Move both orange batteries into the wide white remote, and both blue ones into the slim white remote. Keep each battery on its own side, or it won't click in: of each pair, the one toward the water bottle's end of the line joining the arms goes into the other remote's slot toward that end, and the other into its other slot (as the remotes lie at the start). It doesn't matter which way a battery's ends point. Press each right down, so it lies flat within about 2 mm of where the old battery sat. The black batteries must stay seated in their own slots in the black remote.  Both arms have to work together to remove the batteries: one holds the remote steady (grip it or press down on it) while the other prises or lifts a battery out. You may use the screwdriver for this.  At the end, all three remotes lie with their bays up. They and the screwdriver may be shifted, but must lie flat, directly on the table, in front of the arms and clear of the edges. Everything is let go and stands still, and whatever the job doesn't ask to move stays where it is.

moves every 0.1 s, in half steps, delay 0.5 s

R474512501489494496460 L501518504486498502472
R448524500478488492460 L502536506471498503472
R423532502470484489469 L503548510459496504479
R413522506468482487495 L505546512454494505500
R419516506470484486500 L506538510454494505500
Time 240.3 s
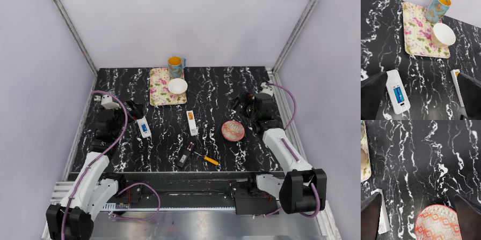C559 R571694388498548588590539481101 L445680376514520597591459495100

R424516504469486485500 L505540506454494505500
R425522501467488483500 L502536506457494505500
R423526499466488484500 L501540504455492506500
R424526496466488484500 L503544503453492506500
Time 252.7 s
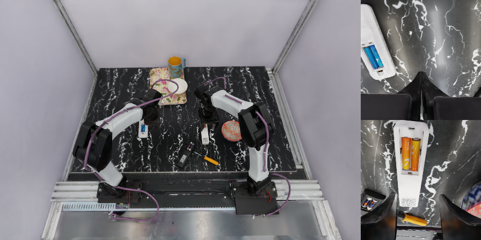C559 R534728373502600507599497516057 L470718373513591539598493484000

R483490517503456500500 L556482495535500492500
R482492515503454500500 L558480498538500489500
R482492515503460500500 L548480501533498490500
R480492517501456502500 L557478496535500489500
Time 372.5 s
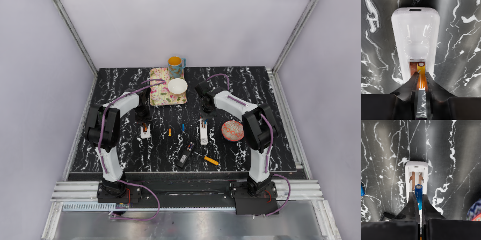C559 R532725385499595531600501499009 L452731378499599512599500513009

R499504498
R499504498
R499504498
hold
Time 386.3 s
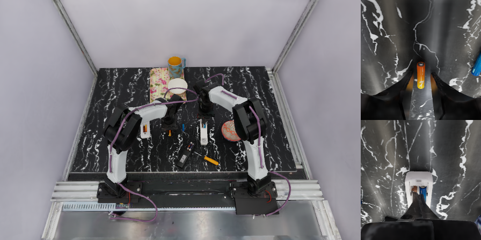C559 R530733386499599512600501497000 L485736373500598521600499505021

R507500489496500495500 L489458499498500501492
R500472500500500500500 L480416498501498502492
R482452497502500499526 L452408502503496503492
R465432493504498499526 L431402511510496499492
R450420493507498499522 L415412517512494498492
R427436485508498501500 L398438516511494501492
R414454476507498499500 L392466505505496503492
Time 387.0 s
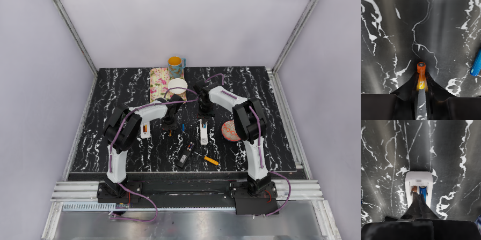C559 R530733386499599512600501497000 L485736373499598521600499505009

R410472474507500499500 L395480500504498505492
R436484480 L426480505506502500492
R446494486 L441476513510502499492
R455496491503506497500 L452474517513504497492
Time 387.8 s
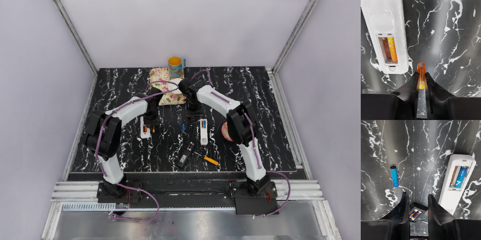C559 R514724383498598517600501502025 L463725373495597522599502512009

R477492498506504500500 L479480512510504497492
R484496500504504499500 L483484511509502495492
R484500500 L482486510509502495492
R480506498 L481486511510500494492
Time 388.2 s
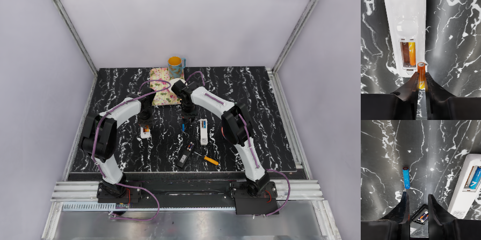C559 R508725382499598518600500502025 L456725374495597524599502513009

R479508500 L482486513510500494492
R479502500507500502500 L485482513510500494492
R480496504508500504500 L490480513510502494492
R483492504508502504500 L495478512510502494492
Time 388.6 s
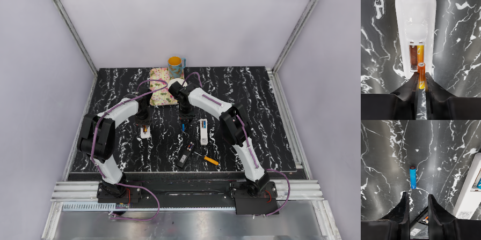C559 R505726381500598519600500501025 L453725375494597525599503513009

R487492500 L498478510509502495492
R490492498 L498476510509502495492
R492492496 L498476510508502494492
R492492496 L498476510508502494492
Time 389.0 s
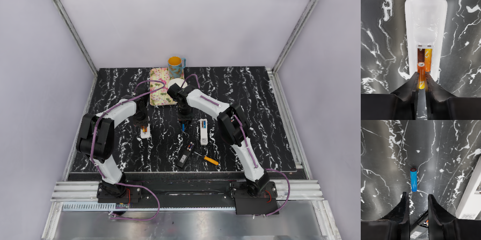C559 R504728381501598518600499501025 L450727375494596526599503514009

R496492498 L499478508508502494492
R498492501 L501486507505502496492
R500492503 L503496503
R500490503
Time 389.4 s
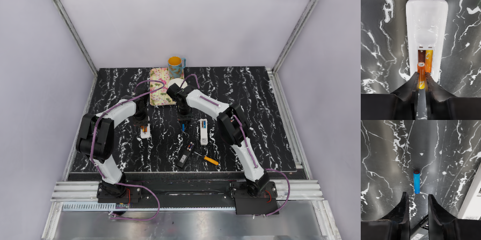C559 R503728381500598520600500501025 L450727375494596526599502514009

R500490503
R500490503
R500490503
R500490503
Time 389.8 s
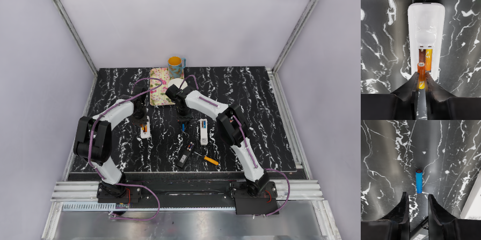C559 R503729381501598521600499500025 L449724376496595530599500513009

R498490501
R498490501
R500492503
R500494503
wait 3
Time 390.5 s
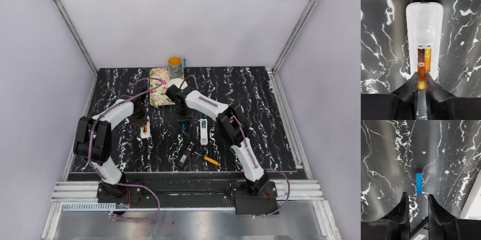C559 R503729381501598521600499500025 L450724376497595530599499512009

hold
hold
hold
R500516500 L500504503
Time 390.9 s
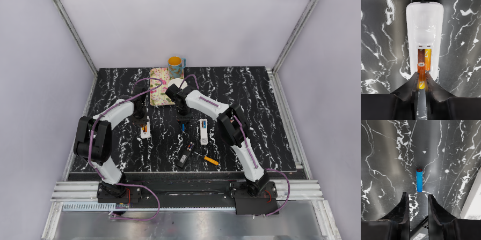C559 R503728381500598521600500500025 L450724376497595530599499512009

R499530498 L498510504
R499542498 L498516504
R502542496 L498514504
R502542496 L500518500
R500540497 L500520497
R500542497 L499522496
R502542496 L498524491
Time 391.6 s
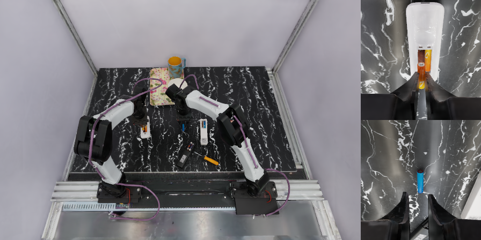C559 R502728381499598522600501500025 L450725376497596529599499513009

R502542496 L498524488
R502546493 L498524488
R505546493495500497500 L497522490
R505544493495500497500 L498520491
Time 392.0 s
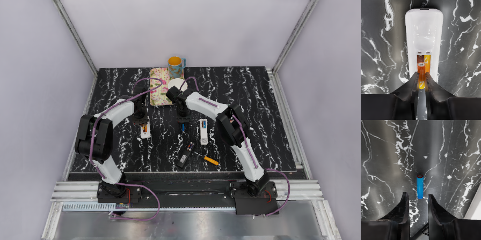C559 R502731381499597522600501500025 L450726378497595531599499513009

R505542490493500495500 L497516490
R505542490493500495500 L498512488
R507540489493500495500 L498512488
R507540489493500495500 L497512487
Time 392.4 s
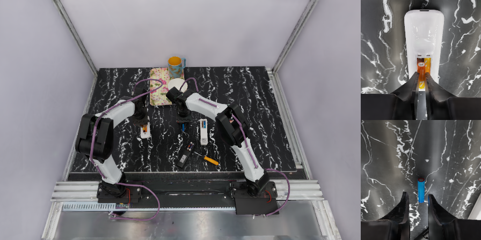C559 R502733382498597523600502500025 L450728378497595531599499513009

R507540489493500495500 L498512488
R507538489493500495500 L498510488
R505532490493500495500 L499504493
R503520495
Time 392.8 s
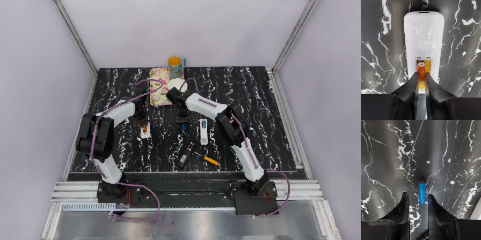C559 R502733382497597524600503500025 L450729378497595531599499513009

R500508497
R500508497
R500508497
R500504497499500498475 L501498502501500502514
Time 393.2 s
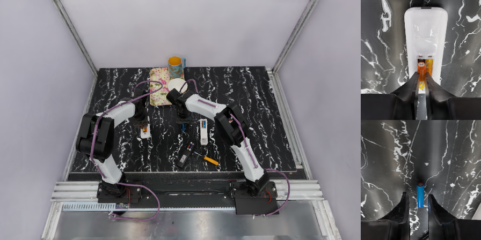C559 R502736381499597522600501500025 L449730377497595530599499513009

R500502500499500498475 L501498502501500502514
R497502500498500501484 L500494500501500502513
R494500500498500501492 L498490501
R494500500498500501492 L498476501
R494500500498500501492 L498462501
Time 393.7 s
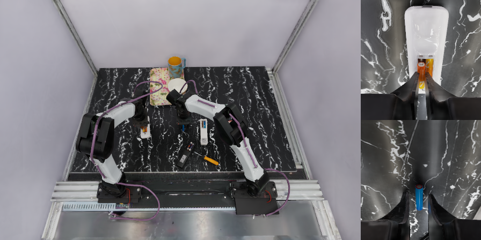C559 R503737381500598522600500500021 L449730377497596529599499513009

R501470502 L500462500492500499500
R508442501496500501492 L501462504485498497500
R514414501 L504466507479500497500
R513418502 L502484499479500497500
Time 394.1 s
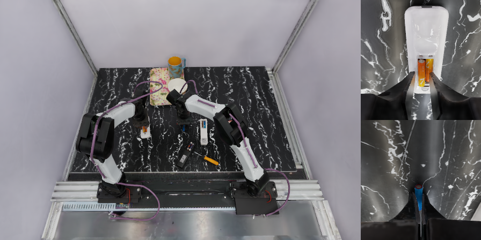C559 R503737381500598522600500500009 L449730377497596529599499513022

R539428503496500501492 L497496484471500496500
R569440504494502502492 L496496480468500496500
R590436510494502502492 L499488490466500494500
R572436507 L501488492475500495500
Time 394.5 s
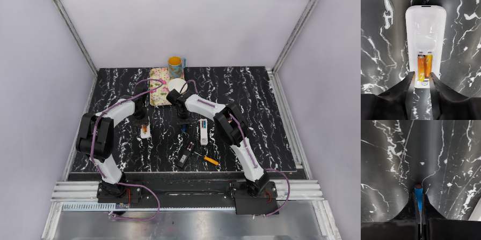C559 R503735381501598521600499500009 L450726378496596528599500513022

R562442508 L500490484481502496500
R551454501500496506492 L499490480487502498500
R550464494497494505492 L500490487490502498500
R545464501500496506492 L499490493493500498500
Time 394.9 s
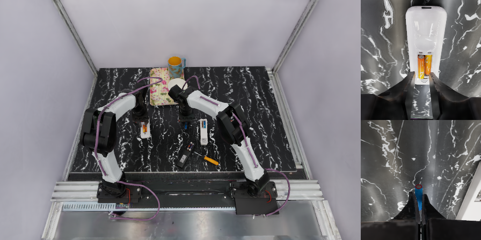C559 R508731382503598518600498498009 L449726378497598517599501514022

R541460508502496506492 L500490494493500498500
R529458507504496507492 L500492497
R518462506505496509492 L500496497
R514466504505496509492
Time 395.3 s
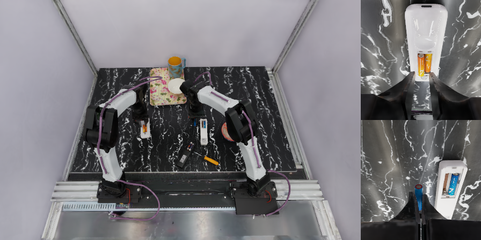C559 R519729384504599515600497496009 L449726378498599510599501513022

R513470502506496508492
R511470504506496508492
R514468507506498508492
R512466511506498508492
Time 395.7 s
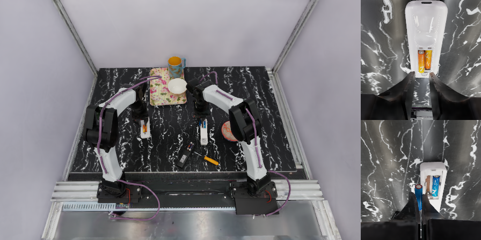C559 R526729385504599512600496495009 L449725378499600508599500513022

R508464509506498508492 L501500504
R502462506506496508492
R500462503506496508492
R497462503506496508492
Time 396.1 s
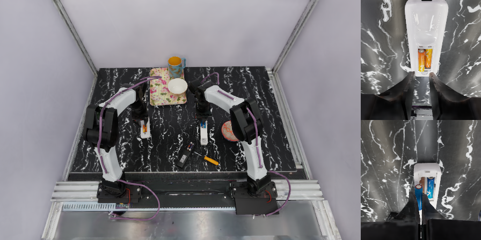C559 R528731384504599511600496496009 L449725377499600507599500513022

R498462501506498508492
R498462501508498506492
R500464503508498506492
R498476504505498503492
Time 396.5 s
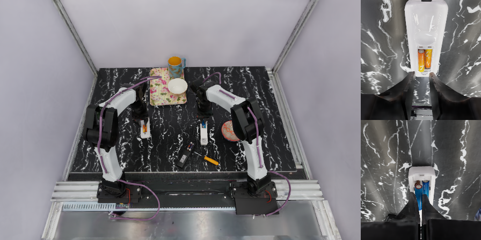C559 R529731385504599511600497495009 L449725377499600507599500513022

R500492503
R500506500
R500508500
R500508500
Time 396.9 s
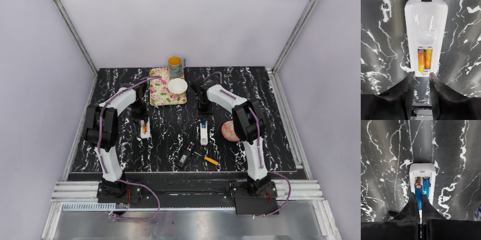C559 R529728385502599513600498496009 L449725377499600507599500513022

R500508500
R500508500
R500508500
R500508500
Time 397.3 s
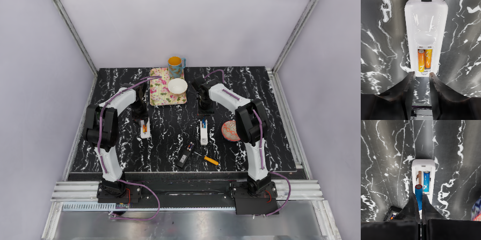C559 R529725385500599515600500497009 L449725377499600507599500513022

R500508500
R500506500
hold
hold
R498496501
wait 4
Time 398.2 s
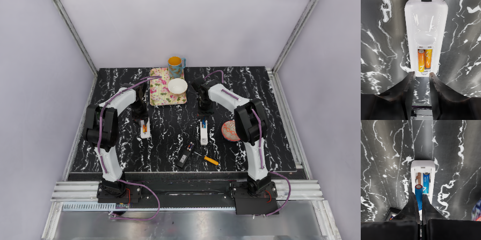C559 R529726385501599514600500497009 L449725377499600507599500513022

hold
R502510499 L502504499500500500478
R502518499 L502506499500500500478
R502528499 L502514499500500500487
R502536499 L502522499
R502540499 L502528499
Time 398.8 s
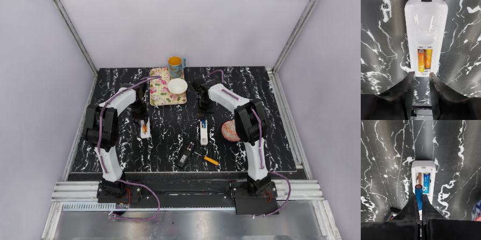C559 R529726385501599514600500497009 L449725377499600507599500513022

R503540497 L503532497
R502532499 L502530496
R503524497 L500528494
R502518496 L500524494
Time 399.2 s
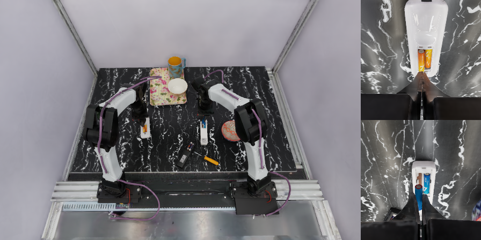C559 R529726386500599515600500497009 L449725377499600507599500513000

R503518495 L501522492
R503518495 L501522492
R503516495 L501524492
R503514495 L498528491
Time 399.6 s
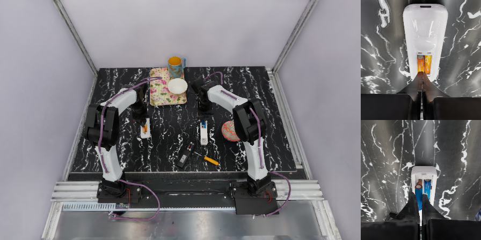C559 R529729386501599515600500497009 L450727378499600507599500513000

R502508499 L497532487
L496532485496500501500
L497532484494500502500
L497534484493500504500
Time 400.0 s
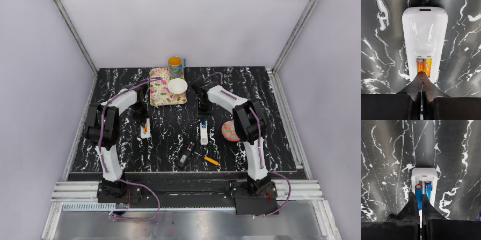C559 R529730386501599515600500497009 L450728378499600508599500513000

L497532484493500504500
L497530484493500501500
L497524484494500502500
L497522484
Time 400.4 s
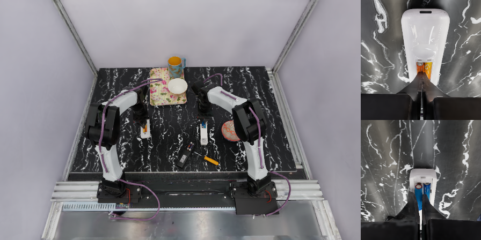C559 R529732385501599514600500497009 L450730378499600507599500513000

L497522484
L497522484
L497524484
L497524484
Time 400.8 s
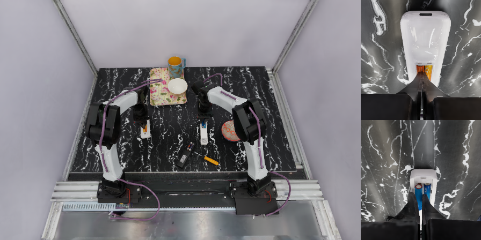C559 R529732385501599515600500497009 L450731378499600507599500513000

R502500499500500500514 L498498491497500500500
R502498499500500500514 L500472500500500500500
R502496499500500500512 L502444496504500502540
R500492500 L503416495508500501540
R500490500 L502406487511500501540
R500480500 L500400482521500503540
R500472500 L503408479527500504540
R500466500 L505426478528500505540
R497464503 L504452473521500506523
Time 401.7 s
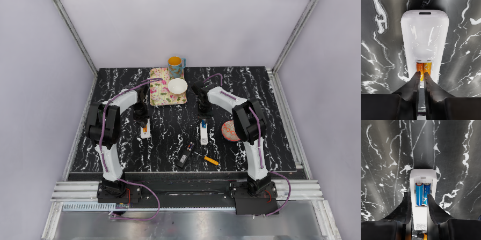C559 R529732385501599514600500497022 L450729379499600507599500513022

R495462507503500503500 L499472474516498507515
R495464507 L499480480514498507500
R495466507501500504500 L498482486515498506500
R495468507 L501478492518498503500
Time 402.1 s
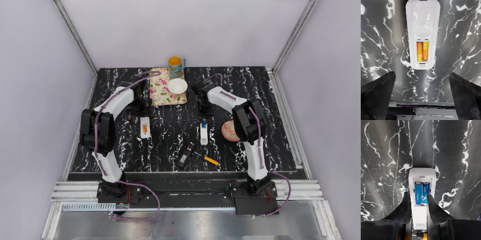C559 R529732384501599513600499497022 L450716378500599517599498513081

R494466508 L502478493518498503500
R492470506 L502478493518498503500
R494472505501500504500 L502480496519500504500
R494472505 L502486499515500503500
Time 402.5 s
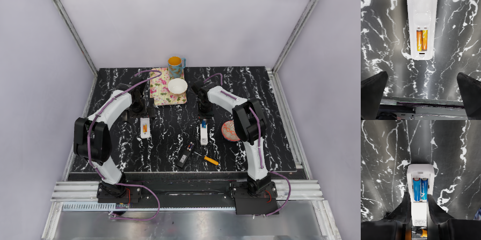C559 R530731384502599512600498497022 L451710375498597523599499513100

R492472506 L500492500513500502500
R492474506 L500496503510498502500
R491474508 L500498503510498502500
R491476508 L501498502508498504500
